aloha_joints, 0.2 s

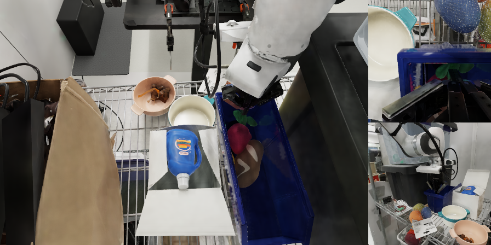R joints 13 51 -10 -79 10 130 -6, 729 80 117, 0 2 -100, -12 99 2, 0. Camera 994 -61 571, -45 0 -89, -1 100 1
[0.228, 0.896, -0.167, -1.377, 0.176, 2.269, -0.108, 0.00]

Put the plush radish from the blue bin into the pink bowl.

[0.227, 0.896, -0.166, -1.376, 0.178, 2.267, -0.110, 0.46]
